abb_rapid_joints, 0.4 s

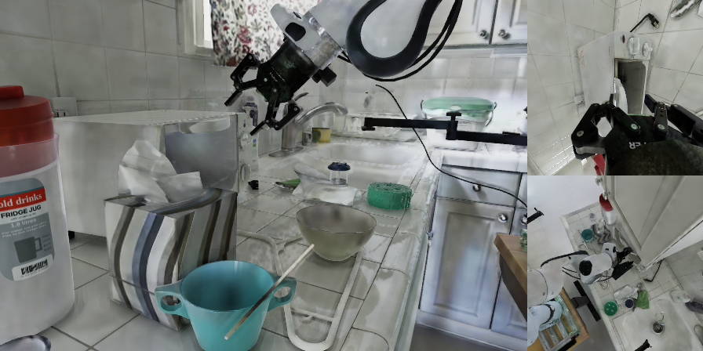R joints -3 7 1 -140 1 193 -90, 653 -25 203, 71 -3 -70, -70 2 -71, 68. Camera 405 610 257, 29 -93 -24, -95 -31 2
MoveAbsJ [-3.0,7.3,1.0,-139.7,0.8,192.9,-90.4], vmax, fine, tool0;
g_MoveTo 67.5;

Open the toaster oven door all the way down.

MoveAbsJ [-2.5,9.4,0.6,-138.5,1.1,193.6,-90.5], vmax, fine, tool0;
g_MoveTo 67.8;
